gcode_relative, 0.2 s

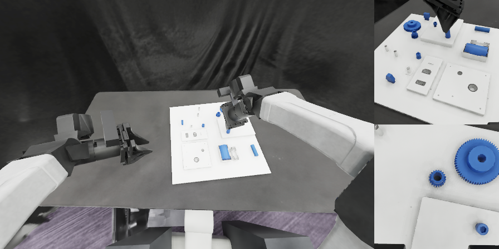R 449 -141 52, 42 11 -90, 24 -97 0, 13. L 344 182 130, 37 -82 -43, -91 -41 0, 35. Camera 157 37 547, 54 1 -84, -4 -100 -4

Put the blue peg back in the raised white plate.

T1 G91 G1 X0.2 Y0.0 Z0.7 A0.0 B0.0 C0.0 S0.0
T2 G91 G1 X0.0 Y0.0 Z0.0 A0.0 B0.0 C0.0 S35.0
